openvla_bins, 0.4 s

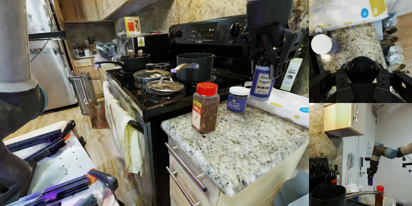R 274 -84 351, 31 84 46, 18 42 -89, 43. Camera 213, -6 -90 -43

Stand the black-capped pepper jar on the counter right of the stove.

131 151 138 128 128 128 9
